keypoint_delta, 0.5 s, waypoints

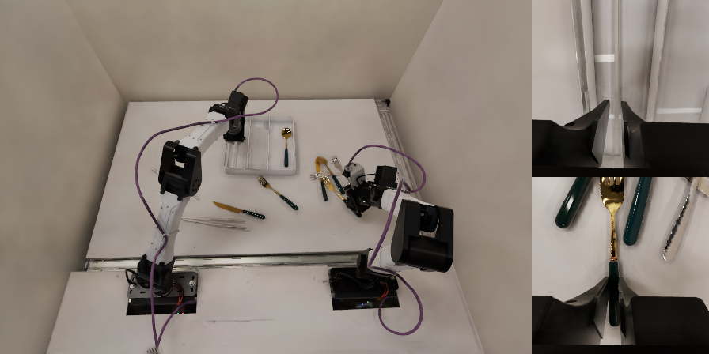R 307 936 460, -37 79 49, 81 1 59, 12. L -107 899 708, 1 87 49, 100 0 -3, 13. Camera 954, 1 86 52, 100 -1 0

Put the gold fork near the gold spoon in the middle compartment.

R500444500511501507492501493 L494460494489497505498497503
